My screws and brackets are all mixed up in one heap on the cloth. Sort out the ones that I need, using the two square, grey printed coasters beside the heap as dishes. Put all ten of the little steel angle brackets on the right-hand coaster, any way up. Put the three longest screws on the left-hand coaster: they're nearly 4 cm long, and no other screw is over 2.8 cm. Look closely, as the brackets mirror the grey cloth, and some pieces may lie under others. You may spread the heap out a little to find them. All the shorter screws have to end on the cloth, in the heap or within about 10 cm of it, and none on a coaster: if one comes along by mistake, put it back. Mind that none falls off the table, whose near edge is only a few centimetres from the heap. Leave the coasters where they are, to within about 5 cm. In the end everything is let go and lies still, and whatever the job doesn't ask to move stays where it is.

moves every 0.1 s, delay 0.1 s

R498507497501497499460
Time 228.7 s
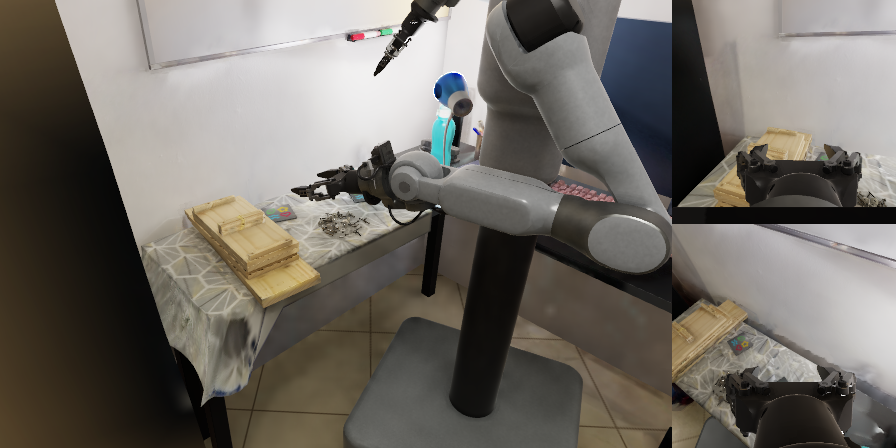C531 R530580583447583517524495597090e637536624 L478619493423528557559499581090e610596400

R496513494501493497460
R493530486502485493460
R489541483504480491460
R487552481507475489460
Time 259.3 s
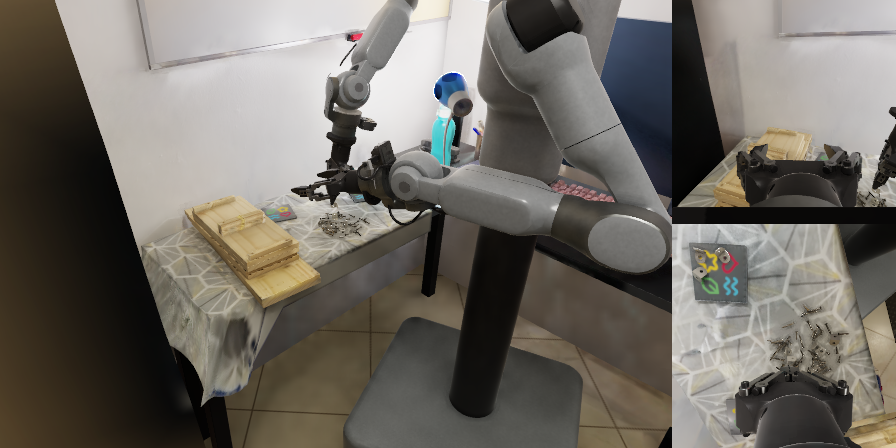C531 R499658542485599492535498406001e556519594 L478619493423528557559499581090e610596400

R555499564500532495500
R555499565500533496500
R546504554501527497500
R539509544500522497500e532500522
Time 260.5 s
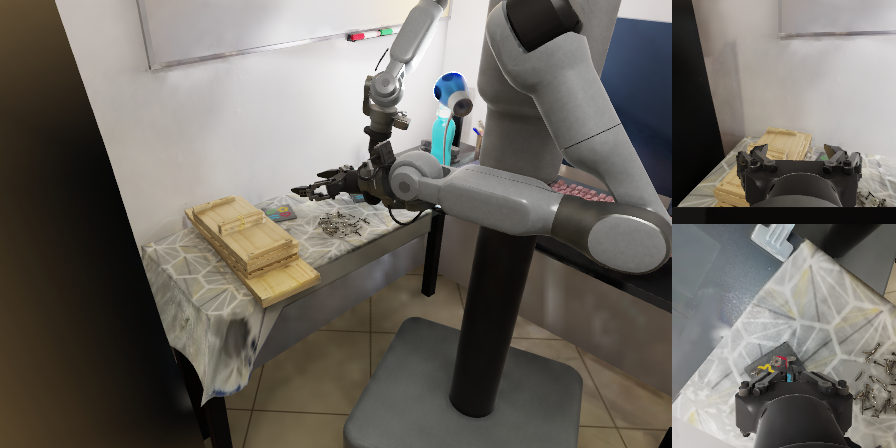C531 R524666573489599500478498402010e576521612 L478619493423528557559499581090e610596400

R501502502
R501502502
R501501502
hold
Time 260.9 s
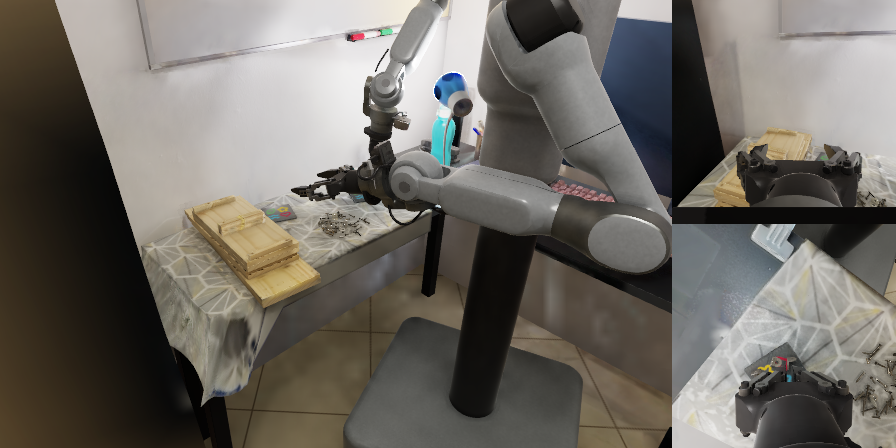C531 R524666573489599500478498402010e576521612 L478619493423528557559499581090e610596400

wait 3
R500495500
R500490500
R495483494500497500500
R490479489500494501500
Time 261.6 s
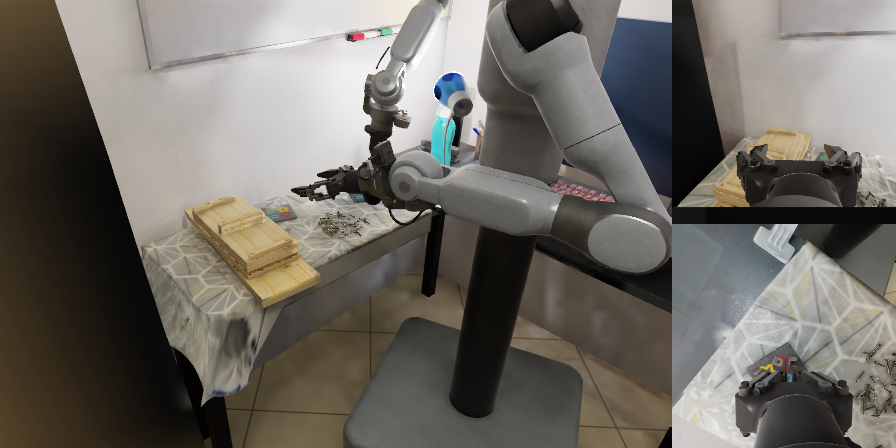C531 R525664573489599500479498402010e576520612 L478619493423528557559499581090e610596400

R473483471500485503500
R460490455499478505500
R448495440499471506500
R446499435499468506500
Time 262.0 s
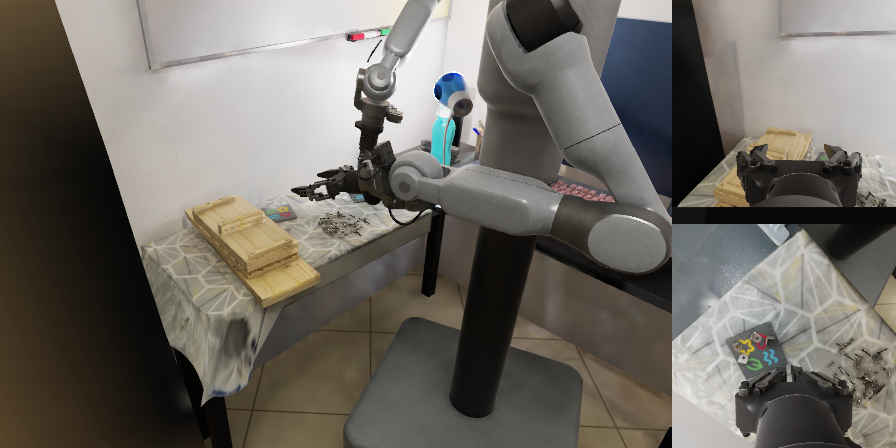C531 R514659562485599497502497400010e569517607 L478619493423528557559499581090e610596400

R446499434499469507500
R450500438499471506500
R463500453500478504500
R473500466500485503500
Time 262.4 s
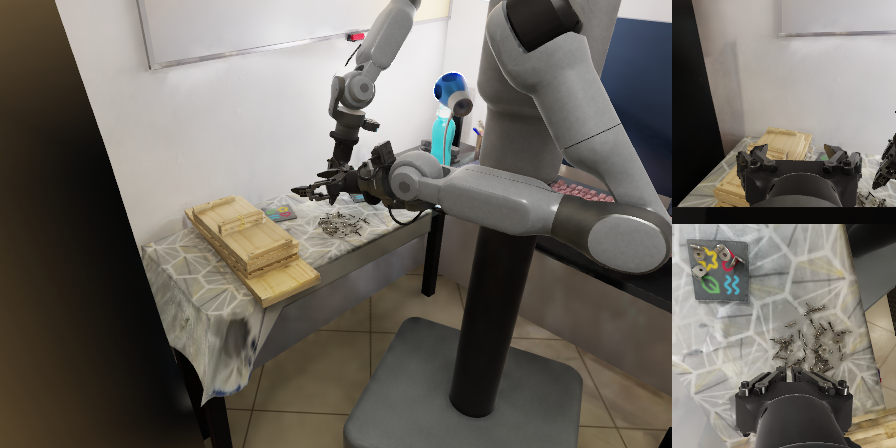C531 R495658539480597489542498409010e555520594 L478619493423528557559499581090e610596400

R487500482500492501500
R496500492
R500500497e501504502
R500500497e502504503
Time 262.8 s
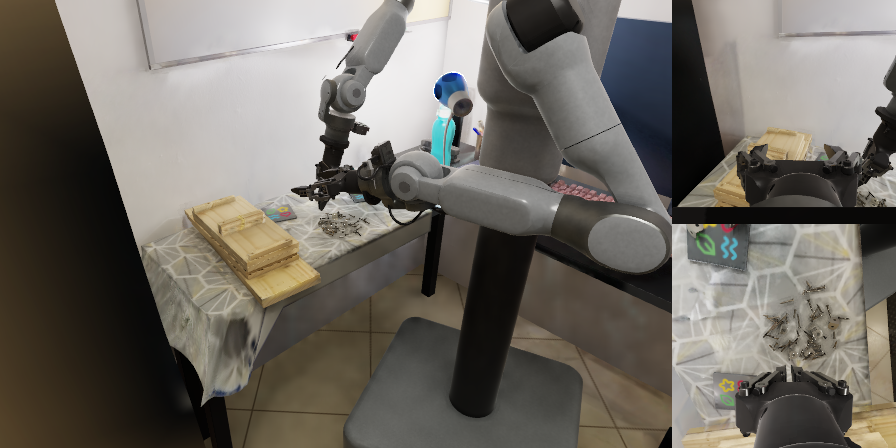C531 R490659533479597487551499414010e551521589 L478619493423528557559499581090e610596400

R500499497
hold
hold
R501506500
R503512501
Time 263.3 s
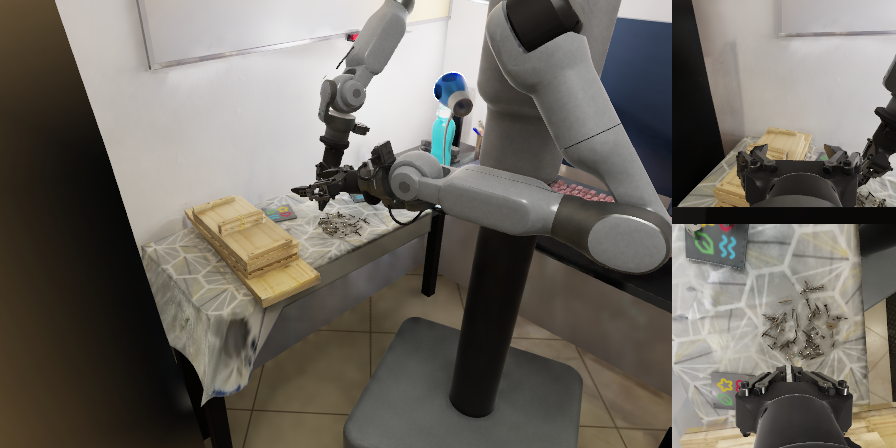C531 R490659533479597487551499414010e551522589 L478619493423528557559499581090e610596400

R503519501
R502522501
R501518500e501520502
R501513498e502518504
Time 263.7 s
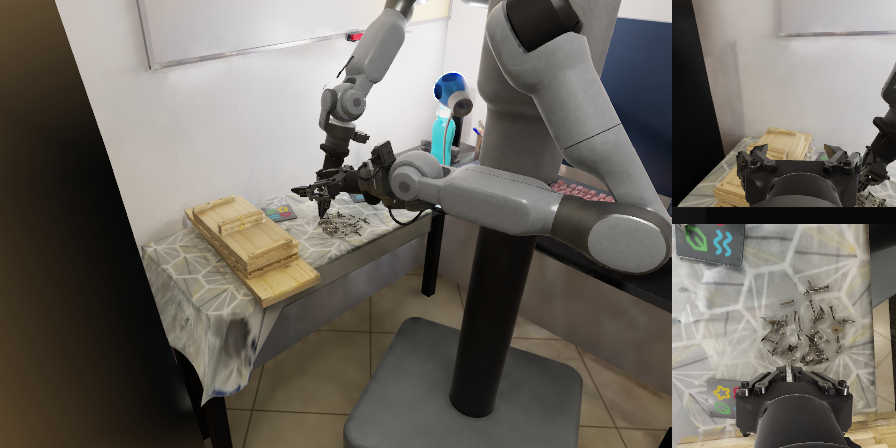C531 R491666533479597487551500414010e550527589 L478619493423528557559499581090e610596400

R500507498
R500504500
R500502500500500500490
R500501500500500500490
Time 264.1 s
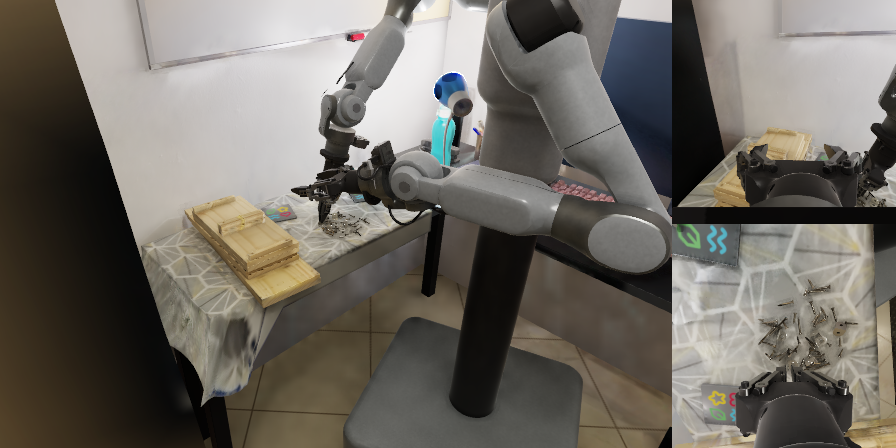C531 R491668533480597487551499414006e551530589 L478619493423528557559499581090e610596400

R500501500500500500495
Re503504504
Re503504504
hold
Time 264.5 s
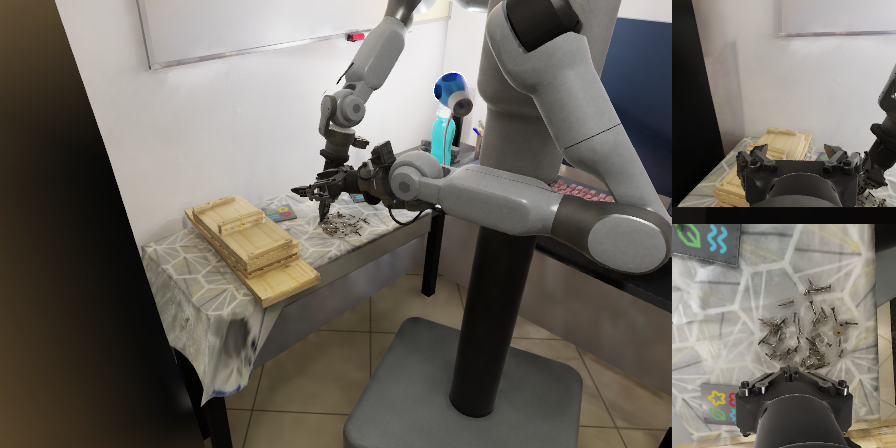C531 R490668532479597487551499414001e551531590 L478619493423528557559499581090e610596400

R501496501
R502493502
R502484502
R501477501
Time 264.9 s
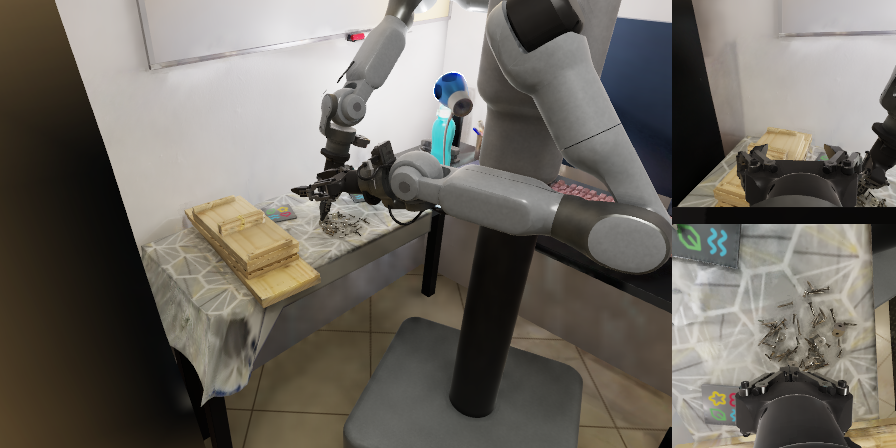C531 R491666533480597487551499414001e551530591 L478619493423528557559499581090e610596400

R497477499
R495481498
R496490499
R498495499
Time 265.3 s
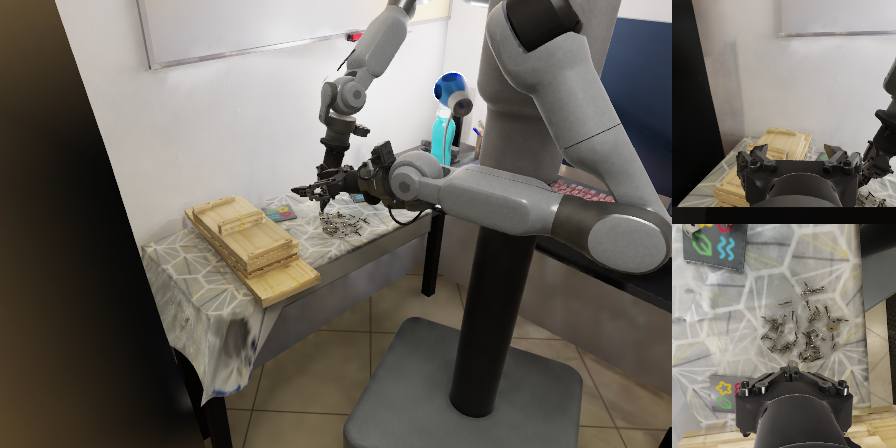C531 R491659533480597487551499414001e553526592 L478619493423528557559499581090e610596400

hold
hold
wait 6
R504499510500505500500
R508499520500510499500
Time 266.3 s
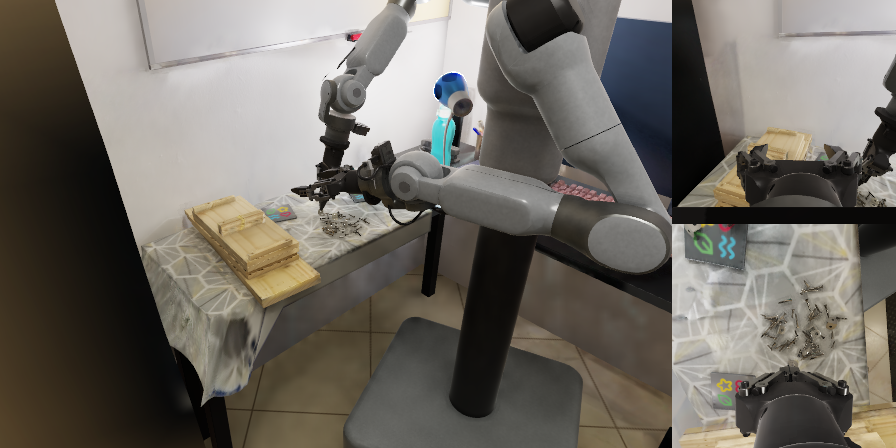C531 R491659533479597487550499413001e554525593 L478619493423528557559499581090e610596400

R518498540500519497500
R524498554500526496500
R530498568500532495500e532488531
R533500574500534495500e535487530
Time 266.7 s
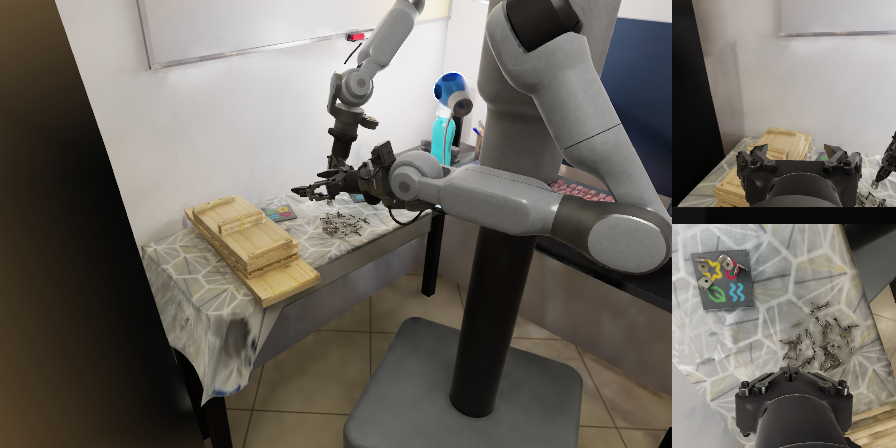C531 R497658548481598493523497403001e561524601 L478619493423528557559499581090e610596400

R532500574501533495500
R531501569501531495500
R524506553500524496500
R518511541500518497500
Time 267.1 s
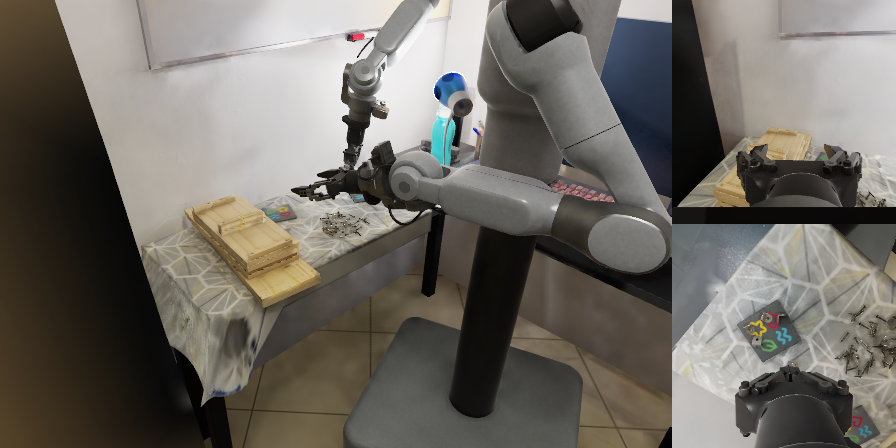C531 R508658575486599501479498402001e574521611 L478619493423528557559499581090e610596400

R510516523500510499500
R506521510500504499500
R504519501
R502515501
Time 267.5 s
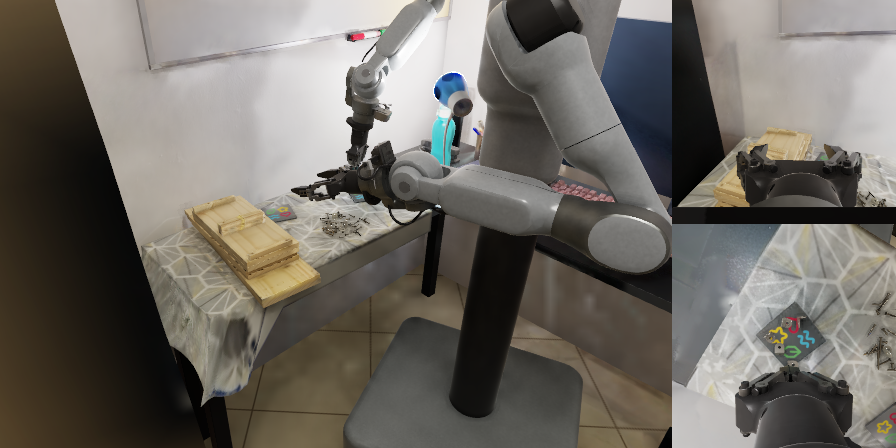C531 R511663583488599502467498406001e577523613 L478619493423528557559499581090e610596400

R502509500500500500514
R502505500501500500510
R502503500500500500507
R502503499
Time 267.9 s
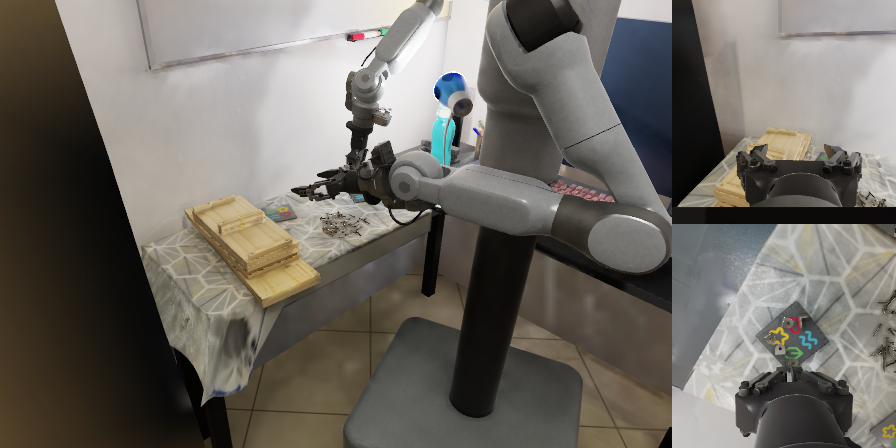C531 R511665583487599502467498406010e576525613 L478619493423528557559499581090e610596400

R503503500
R503503500
R502502500
hold
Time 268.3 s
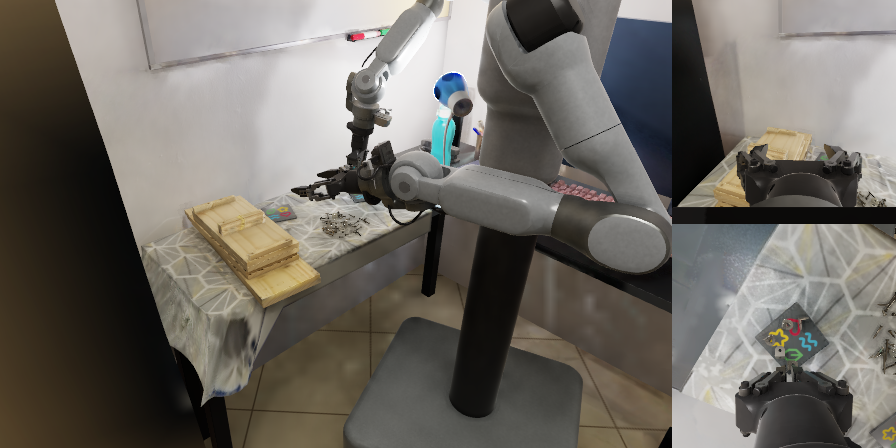C531 R512666583487599502467498406010e576525613 L478619493423528557559499581090e610596400

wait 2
R500494500
R499488500
R495482491500497499500
R491478482500493499500
R480483455500484498500
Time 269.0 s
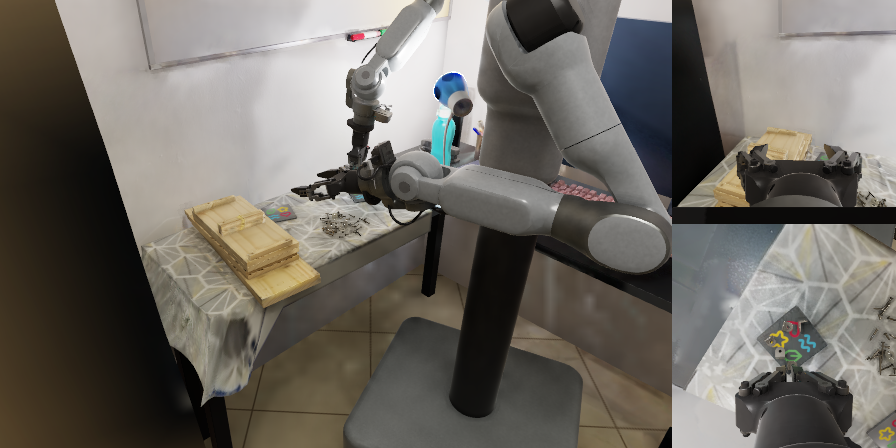C531 R512661580490599502471498404010e573523610 L478619493423528557559499581090e610596400

R472489435500476496500
R466495421499472495500
R465498418499471495500
R472499434500477496500e456504450
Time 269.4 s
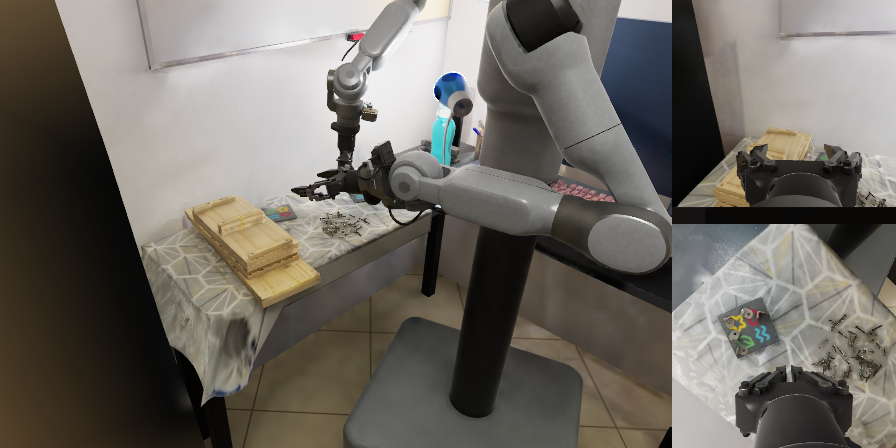C531 R503659558496600499501499400010e561522601 L478619493423528557559499581090e610596400

R479499449500483498500e468502459
R489500475500491499500
R496500491
hold
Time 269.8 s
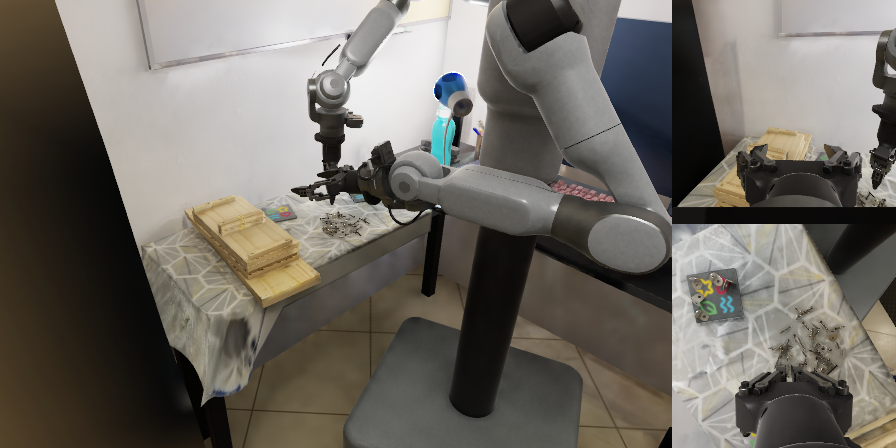C531 R497659541500600497520498402010e550523588 L478619493423528557559499581090e610596400

hold
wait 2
R502506500
R506512501
R508518500
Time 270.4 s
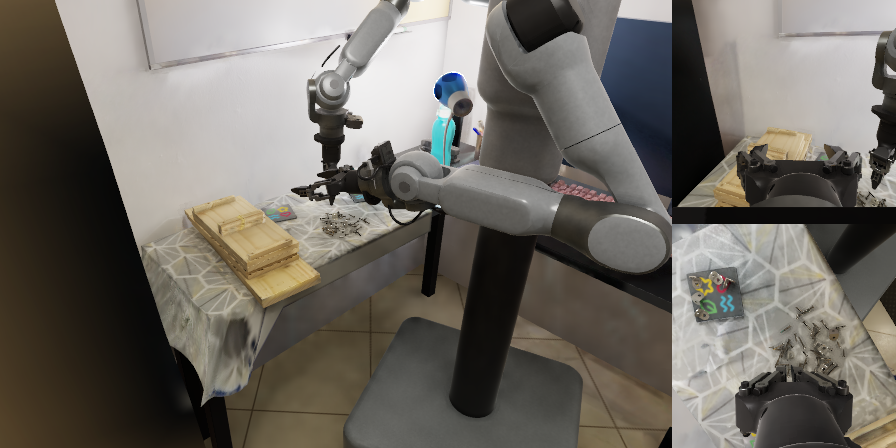C531 R497660541499600498521498402010e549525587 L478619493423528557559499581090e610596400

R508521501
R505517501
R503512500
R501506499
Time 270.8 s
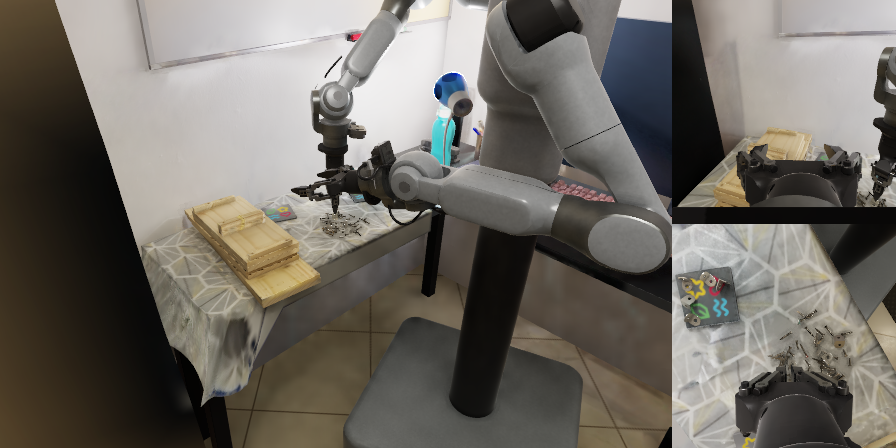C531 R499666542500600497520498402010e549528587 L478619493423528557559499581090e610596400

R501504500
R500502500500501500490
R500502500500501500490
R501501500500500500495
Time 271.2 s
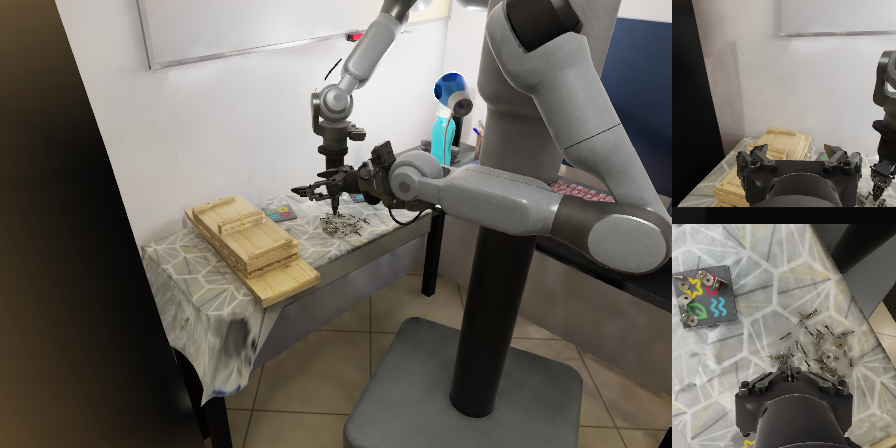C531 R499667542500600497520497402003e549529587 L478619493423528557559499581090e610596400

hold
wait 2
R501497500
R501494500
R499485500
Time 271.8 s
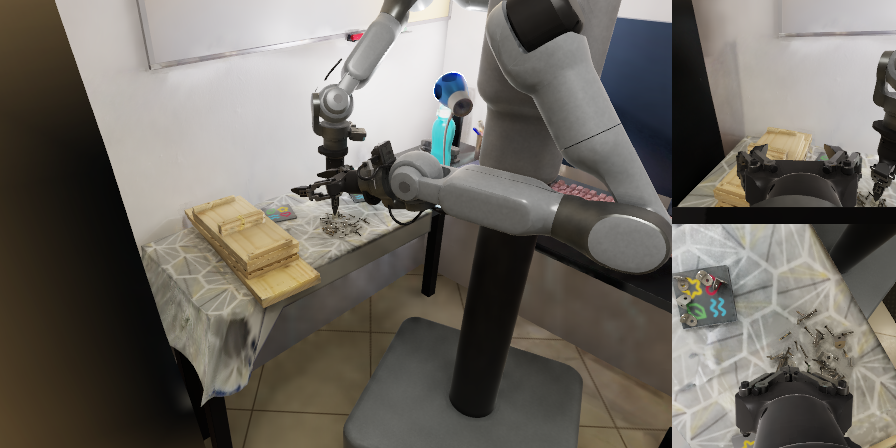C531 R499667541500600497520497402001e549529587 L478619493423528557559499581090e610596400

R495477501
R491478500
R489482499
R493490499
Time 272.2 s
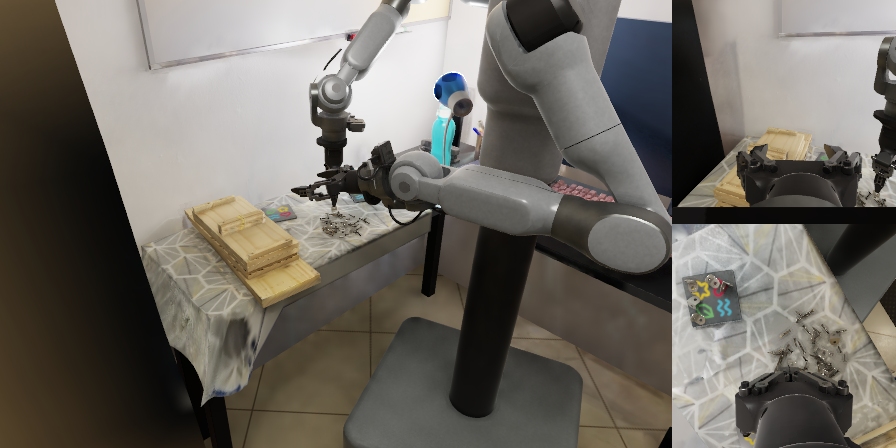C531 R498661541501600497520497402001e549525588 L478619493423528557559499581090e610596400

R494494499
R497497499
R497497499
R497498500
R497498500
R498498500
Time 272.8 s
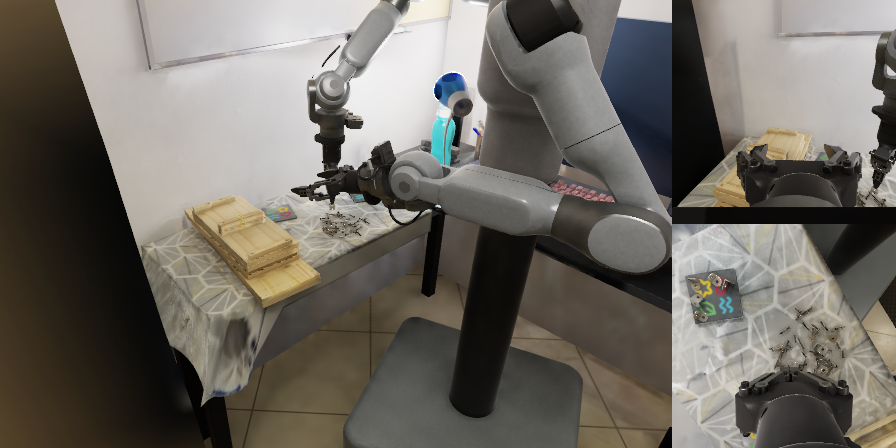C531 R497659541500600497520497402001e549524588 L478619493423528557559499581090e610596400

hold
hold
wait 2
R511499512500509499500
R521499525500518498500
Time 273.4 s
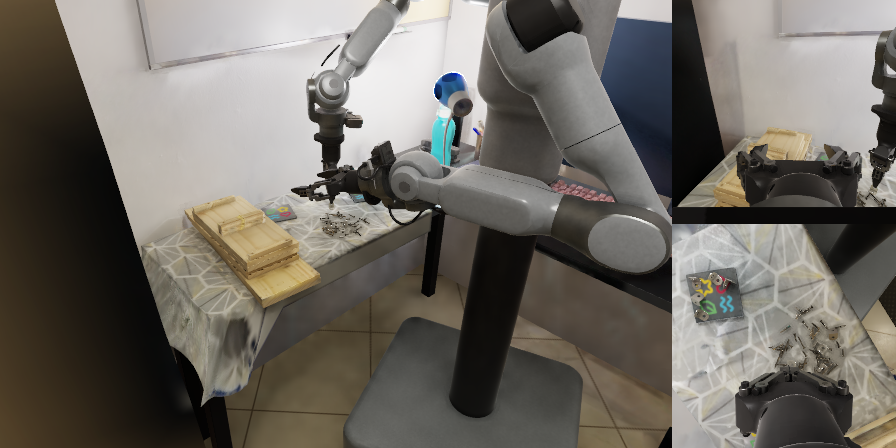C531 R497659542500600497518497402001e551523589 L478619493423528557559499581090e610596400

R538499549500531497500
R550498564500540496500
R551503564500538496500
R544508555499533497500
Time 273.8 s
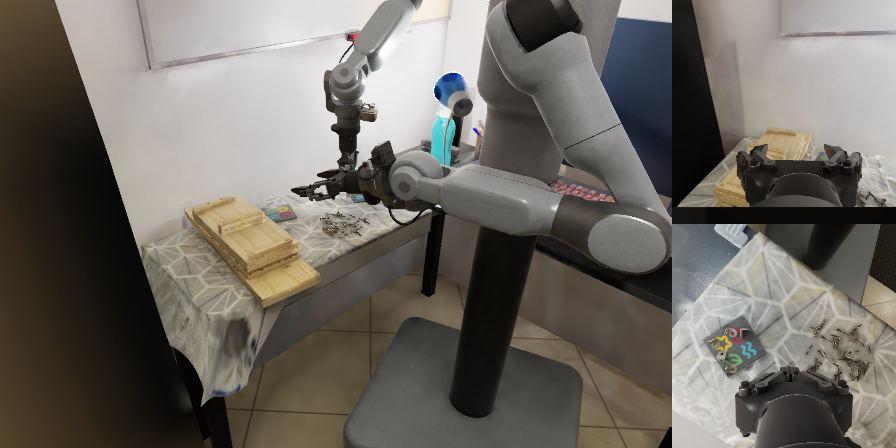C531 R510658559502600496474497403001e561520600 L478619493423528557559499581090e610596400

R528515531499519497500
R514519515500508498500
R504518502
R504515500
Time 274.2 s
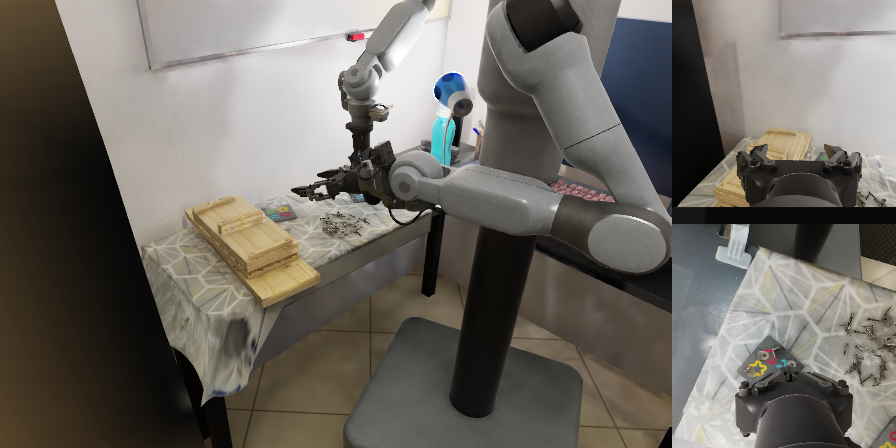C531 R518663571503600495452497412001e570522608 L478619493423528557559499581090e610596400

R503509501500500500514
R503506501500500500510
R503503501500500499508
R503503501
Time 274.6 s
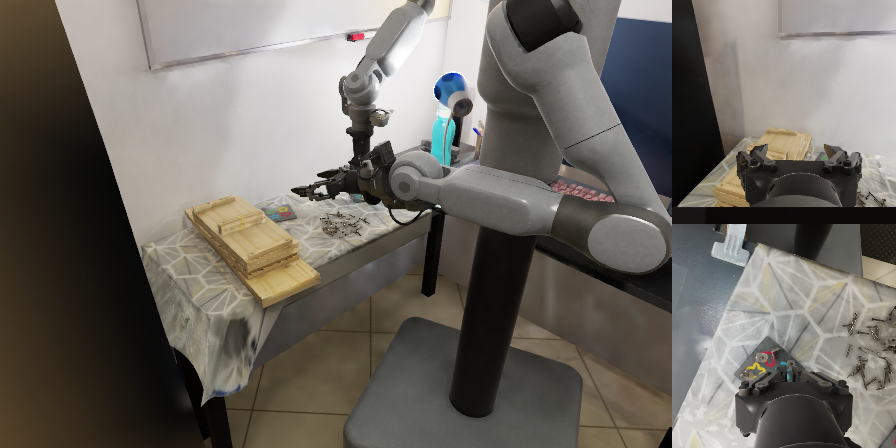C531 R518665570503600495452497412010e569524608 L478619493423528557559499581090e610596400

R502502502
R503502501
R502502501
hold
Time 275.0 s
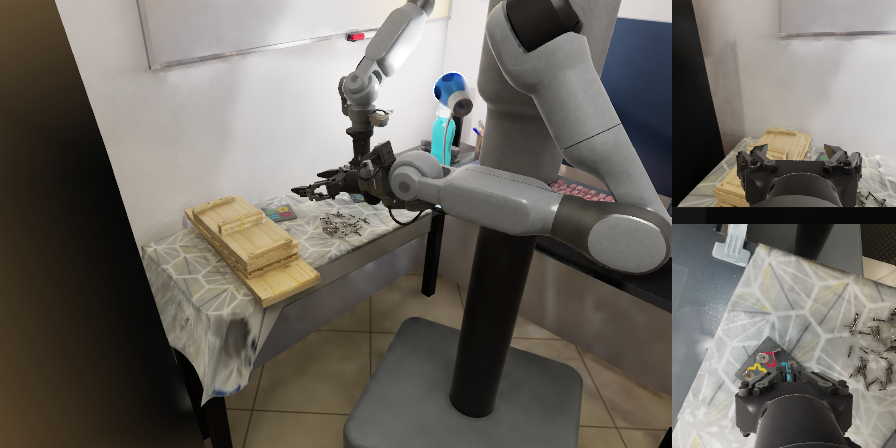C531 R518666571504600495452497412010e569524608 L478619493423528557559499581090e610596400

hold
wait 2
R500495500
R500489500
R496483492500499501500
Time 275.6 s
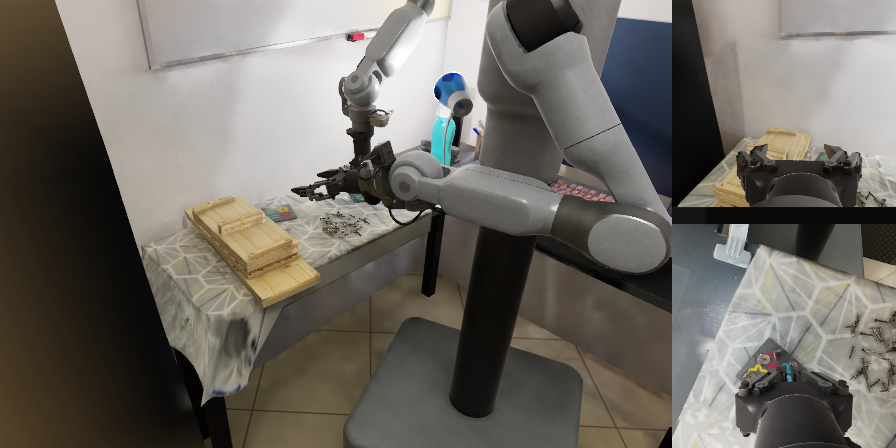C531 R519665571504600495452498412010e569524608 L478619493423528557559499581090e610596400

R492479485501499502500
R481483460501496504500
R472489439501493505500
R469494424501490505500
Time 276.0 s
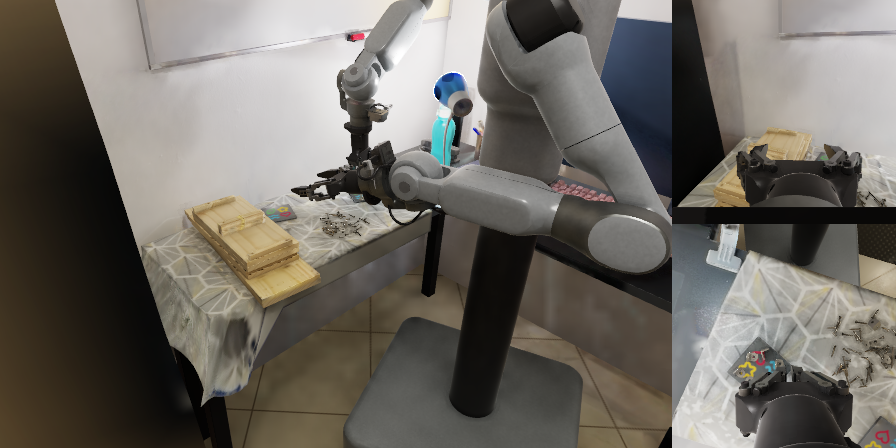C531 R514659562501600497454498411010e566521604 L478619493423528557559499581090e610596400

R470498421502490504500
R475500436501492503500
R481500450501494503500e480517476
R490500476501497502500e493514491
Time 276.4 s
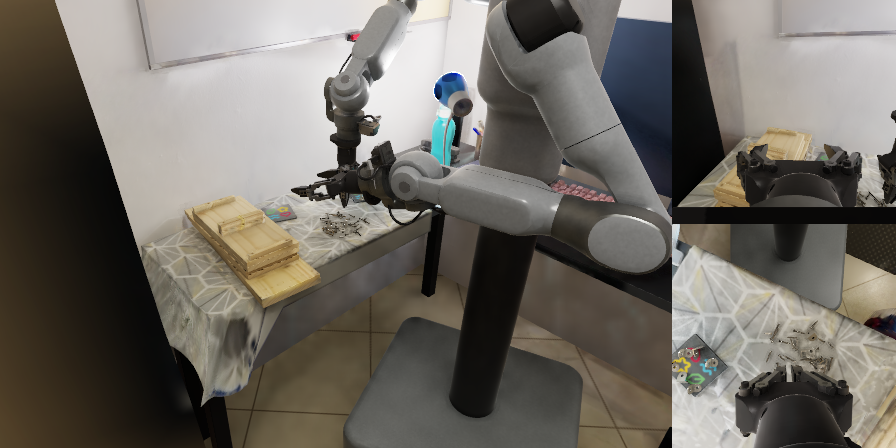C531 R504658537496600500464498407010e552524591 L478619493423528557559499581090e610596400

R497500487
R499499499
R498499500
R498499500
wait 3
R503506498
R506512497500499500500
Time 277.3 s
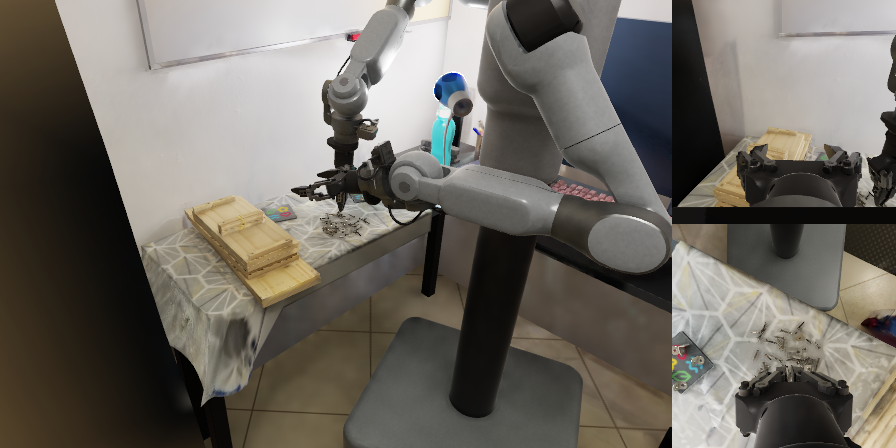C531 R502659532495600500466498406010e550528589 L478619493423528557559499581090e610596400

R507518497
R507521498500498499500e503525504
R504517499e505525506
R504513498
